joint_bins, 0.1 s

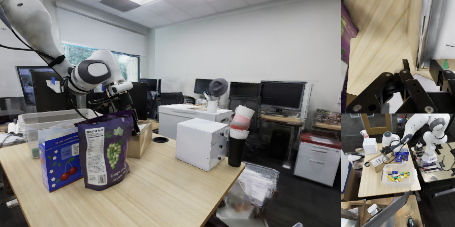R joints 57 26 -60 -129 5 154 59, 592 -89 122, 19 -35 -92, 88 48 0, 37. Camera 126 -591 351, 80 56 -21, 58 -82 4

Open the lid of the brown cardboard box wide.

128 128 128 128 128 128 128 105
